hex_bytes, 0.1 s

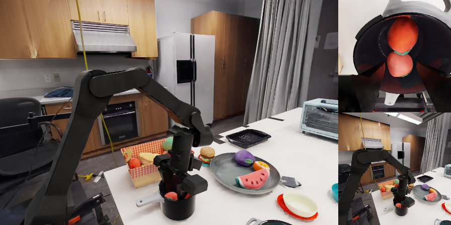R 0 369 417, -18 98 -13, 59 1 -80, 55. Camera 429, -1 26 96, 100 4 0

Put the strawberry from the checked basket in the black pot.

7DA7C16BA80D8047EE5C9
